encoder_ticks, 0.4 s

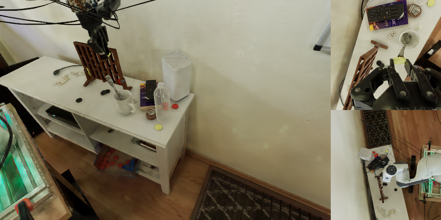R joints -48 0 54 -149 -7 156 -117, 469 53 267, 12 -2 -99, -76 -65 -8, 30. Camera 182 -577 570, 50 52 -70, 69 -72 -4
1504,2049,2667,358,1973,3820,716,30

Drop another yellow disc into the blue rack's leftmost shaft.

1555,2050,2708,406,1821,3790,807,0
